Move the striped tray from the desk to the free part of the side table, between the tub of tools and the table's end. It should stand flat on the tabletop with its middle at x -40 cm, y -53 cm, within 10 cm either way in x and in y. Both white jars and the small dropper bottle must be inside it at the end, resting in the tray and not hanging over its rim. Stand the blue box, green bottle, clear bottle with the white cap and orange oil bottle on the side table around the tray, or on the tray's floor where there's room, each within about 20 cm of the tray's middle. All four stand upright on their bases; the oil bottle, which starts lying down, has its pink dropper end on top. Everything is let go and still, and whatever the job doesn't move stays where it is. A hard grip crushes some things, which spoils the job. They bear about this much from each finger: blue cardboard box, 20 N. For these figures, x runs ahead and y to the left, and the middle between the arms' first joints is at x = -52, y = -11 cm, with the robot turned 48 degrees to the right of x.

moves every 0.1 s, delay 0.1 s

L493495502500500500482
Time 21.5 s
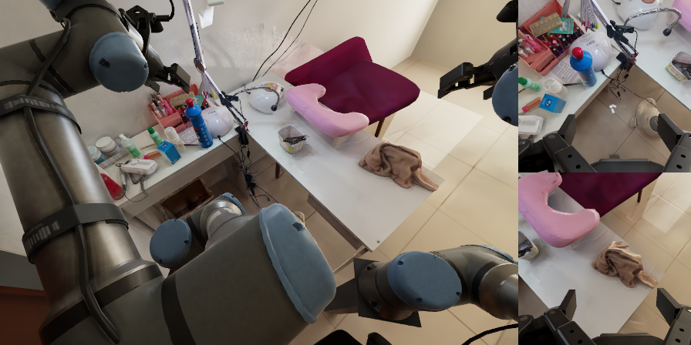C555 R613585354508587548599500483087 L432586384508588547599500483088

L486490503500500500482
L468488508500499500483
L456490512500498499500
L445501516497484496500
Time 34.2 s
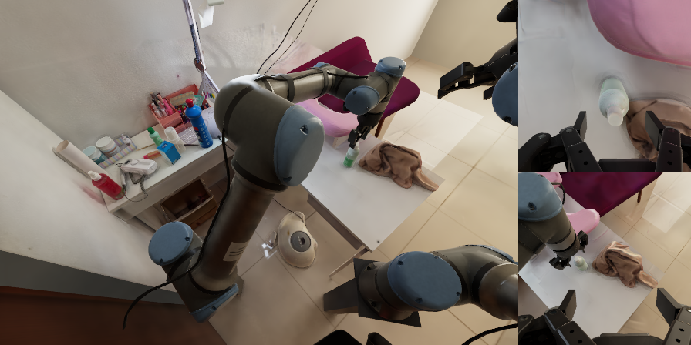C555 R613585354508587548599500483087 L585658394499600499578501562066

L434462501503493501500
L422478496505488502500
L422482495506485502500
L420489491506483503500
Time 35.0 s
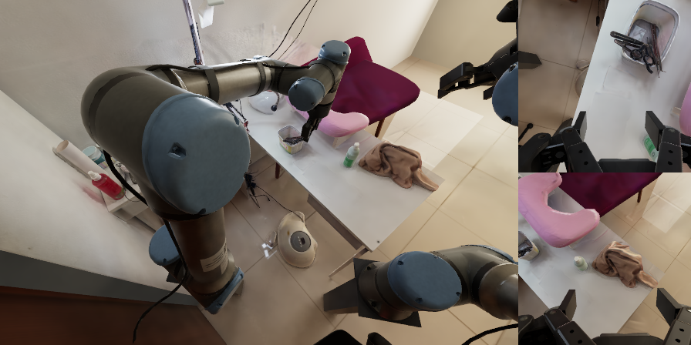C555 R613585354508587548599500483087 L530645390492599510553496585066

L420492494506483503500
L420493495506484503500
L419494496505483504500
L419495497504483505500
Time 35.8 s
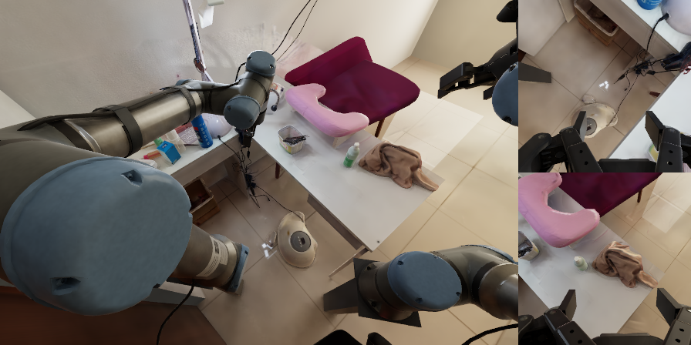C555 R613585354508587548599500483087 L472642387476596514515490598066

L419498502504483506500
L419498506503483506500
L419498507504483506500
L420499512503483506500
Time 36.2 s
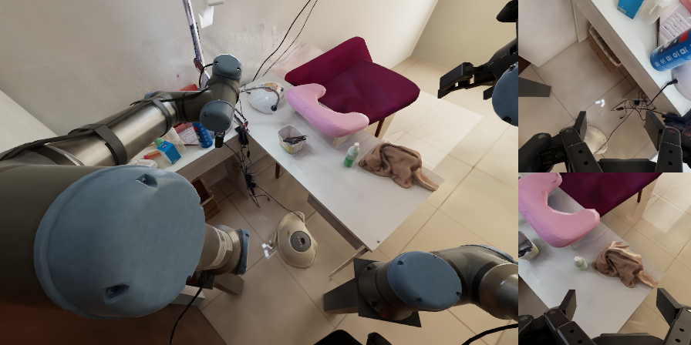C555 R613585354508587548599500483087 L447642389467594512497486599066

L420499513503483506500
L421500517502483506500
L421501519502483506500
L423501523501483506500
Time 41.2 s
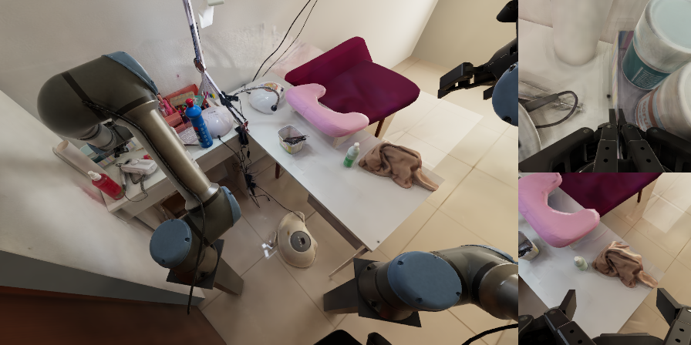C555 R613585354508587548599500483087 L309681414444579475432473568003

L510446508
L509449507
L508453507
L506465505
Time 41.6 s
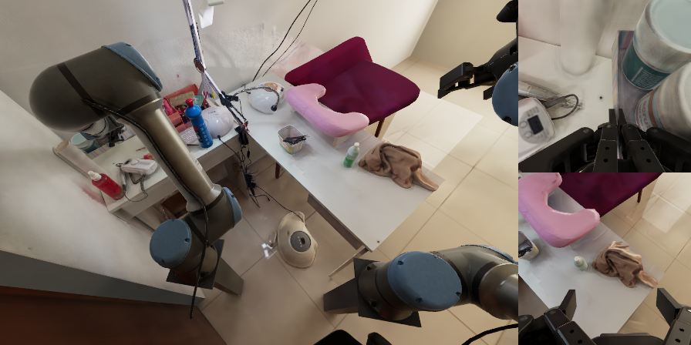C555 R613585354508587548599500483087 L313667415444579475432473568003

L504474505
L502486503
L501491502
L500495501
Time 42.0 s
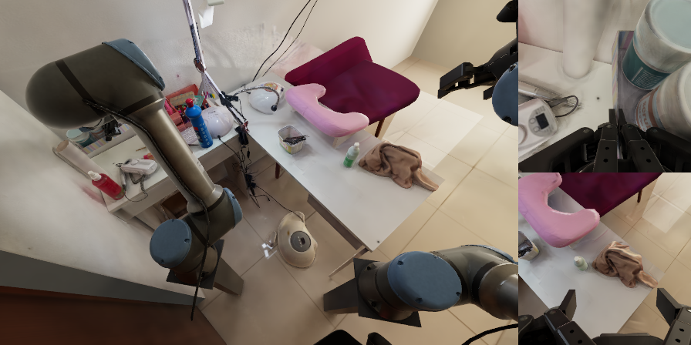C555 R613585354508587548599500483087 L314659416444579475432473568003

L500495502
L500496502
L500496501
L500497501
L500498500
hold
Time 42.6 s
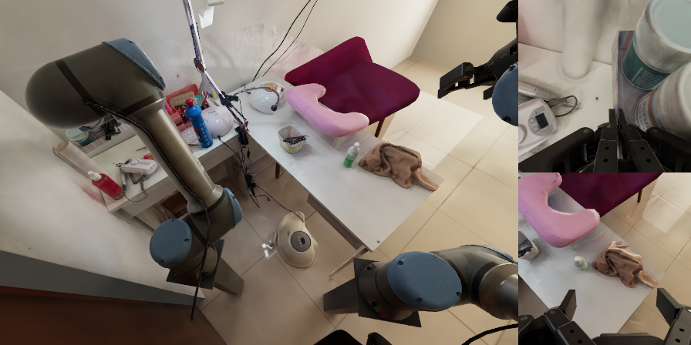C555 R613585354508587548599500483087 L314658417443579476432473568003

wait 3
L503493503
L507486505
L516473509
L523466511
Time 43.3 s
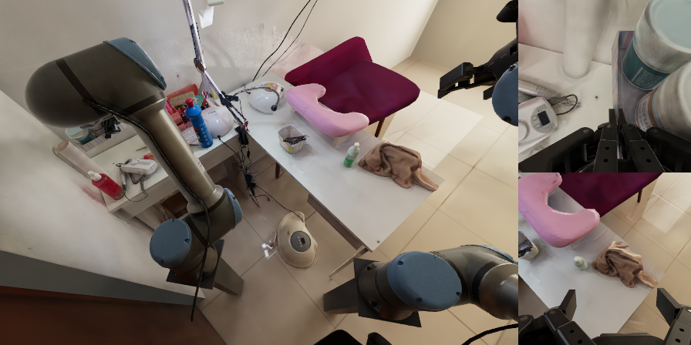C555 R613585354508587548599500483087 L316654418444579475432473568003

L538457508
L550455502
L563463488500502500497
L568474479500505500497
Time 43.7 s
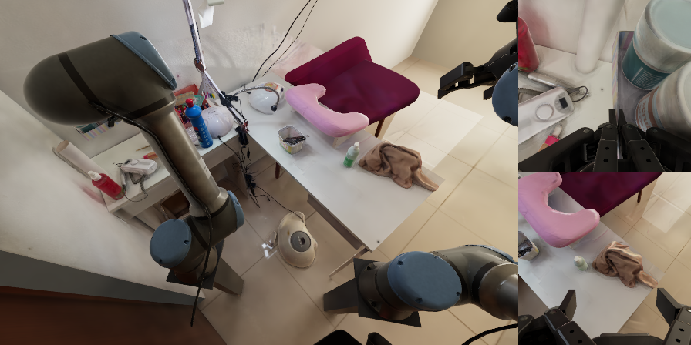C555 R613585354508587548599500483087 L333639419443579476433472569003

L569489467500506500497
L568495462500506500497
L566504457500505500497
L566507456500506500497
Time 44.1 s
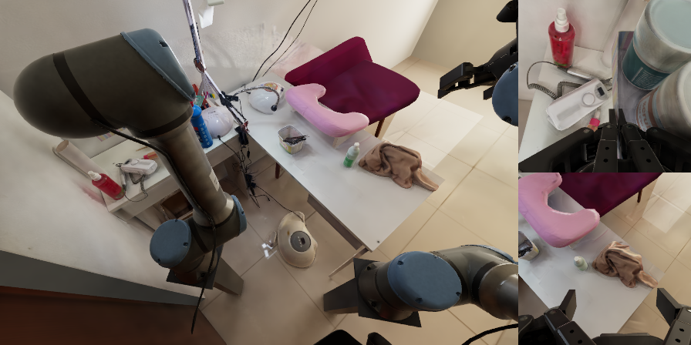C555 R613585354508587548599500483087 L358636406442579480438473573003

L566510457500505500497
L567510459500505500497
L569510463500505500497
L570510465500506500497
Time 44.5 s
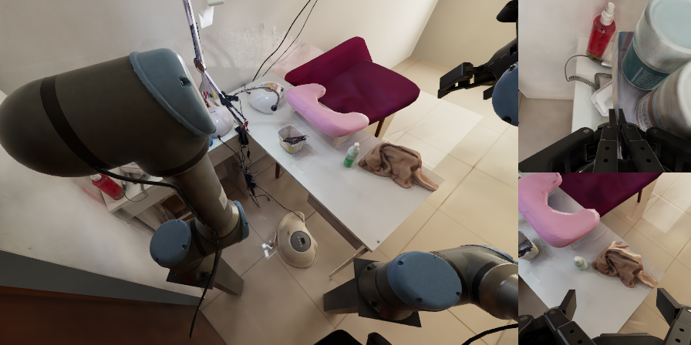C555 R613585354508587548599500483087 L382640391440579484443472577003

L572510468500509500497
L572509470500511500497
L574509473499517500497
L575509476499520500497
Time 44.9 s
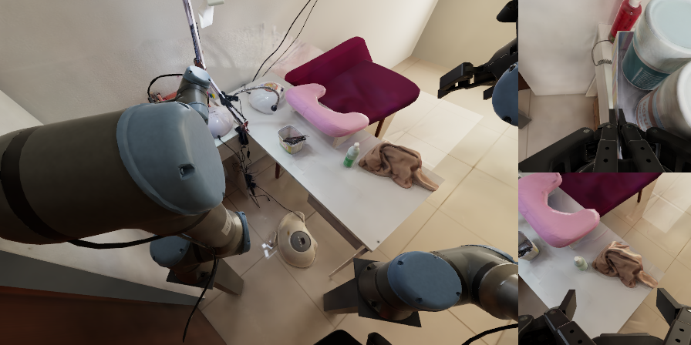C555 R613585354508587548599500483087 L409643380439579493454472584003

L576510479499522500497
L576510482500522500497
L577510484500522500497
L578510486500522500497
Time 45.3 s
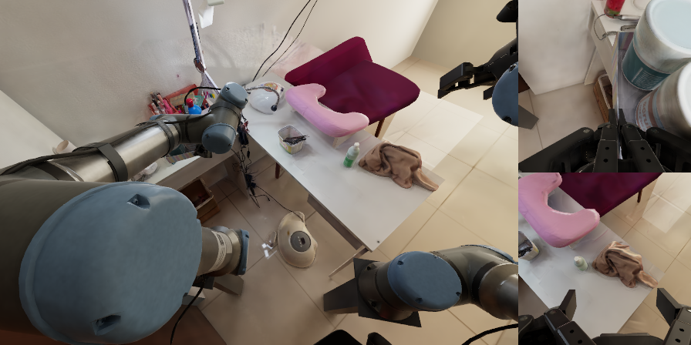C555 R613585354508587548599500483087 L437646373439579510480472594003

L579509488500521500497
L579510489499521500497
L579509489499521500497
L579510489499522500497
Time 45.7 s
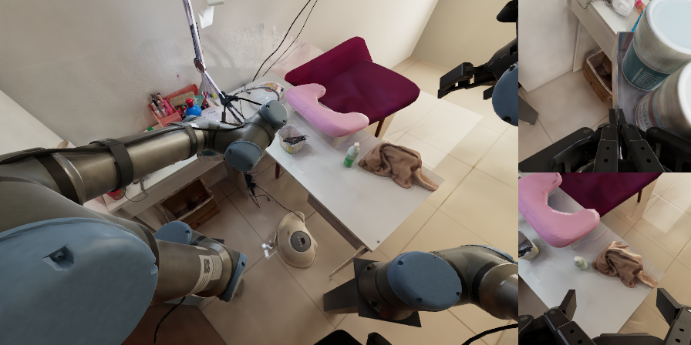C555 R613585354508587548599500483087 L465649369444579526505472596003

L579512490500522500497
L579513491500522500497
L578515491500522500497
L578515492500522500497
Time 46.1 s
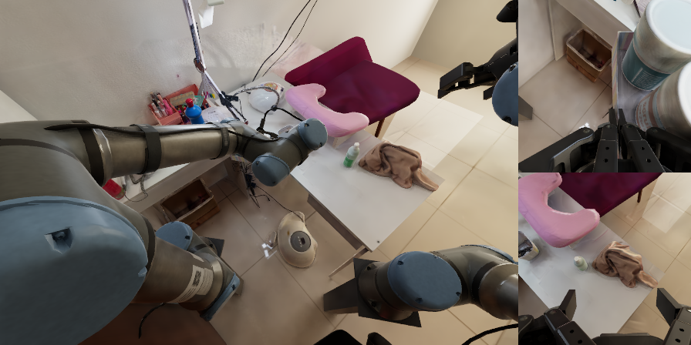C555 R613585354508587548599500483087 L494653366453579540531472591003

L578519492500521501497
L578520493500519501497
L577524494499518501497
L576526495499518500497
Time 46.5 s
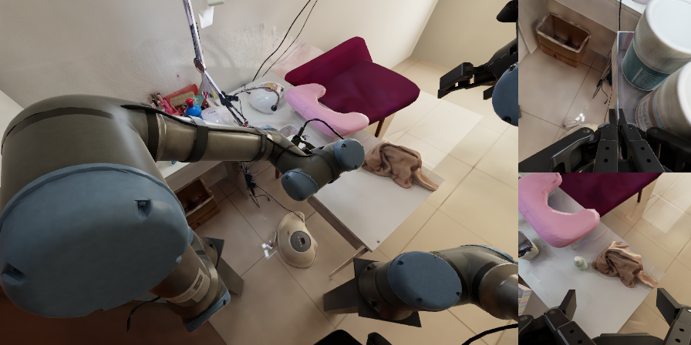C555 R613585354508587548599500483087 L522660363465578551553472580003

L575531497499517500497
L574533497500517500497
L569535499500516500497
L565535498500516501497
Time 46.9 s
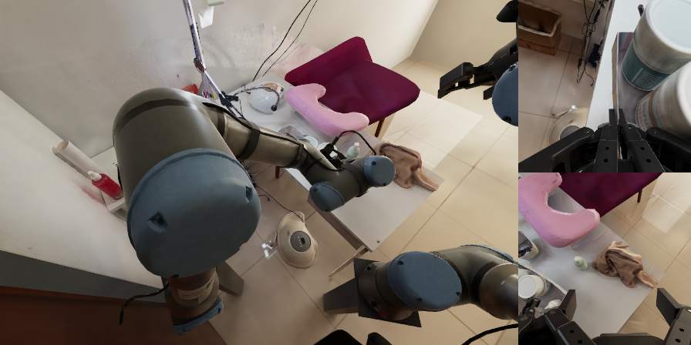C555 R613585354508587548599500483087 L546669363475579556567472569003

L555537499500513501497
L549538498500511501497
L530541499500506500497
L518541500
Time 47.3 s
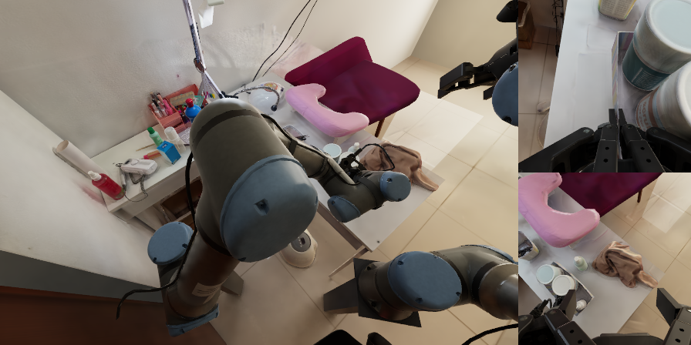C555 R613585354508587548599500483087 L565682362484578560577472557003

L505536500
L503528500
L501520499
L500517500
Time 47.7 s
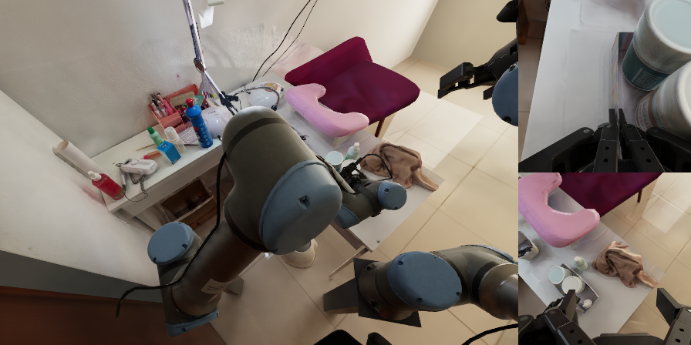C555 R613585354508587548599500483087 L568694362485578560578472556003

L500511499
L500506500
L500503499
L500503499
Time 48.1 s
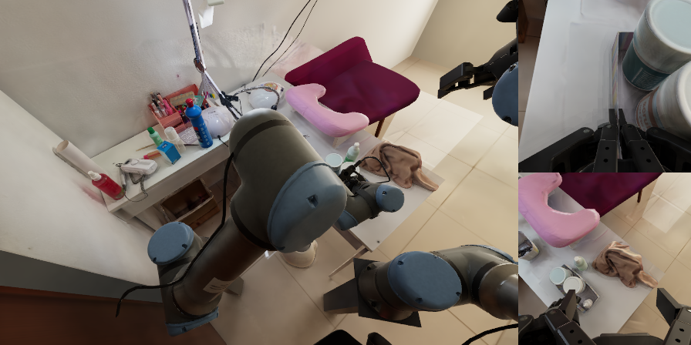C555 R613585354508587548599500483087 L568696362485578560578472556003

L500503499
L499503500
L499502500
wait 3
L500501500499500500514
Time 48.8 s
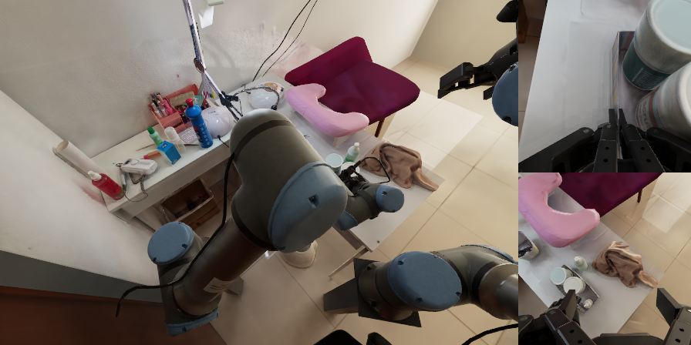C555 R613585354508587548599500483087 L568696362485578560578472556003

L500501500499500500510
L499501500500500500510
hold
hold
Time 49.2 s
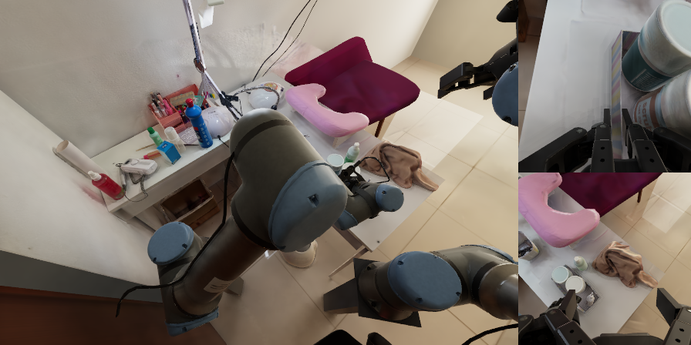C555 R613585354508587548599500483087 L568697362485579560578472556014

L501500499
L502493494
L504486490
L507475484
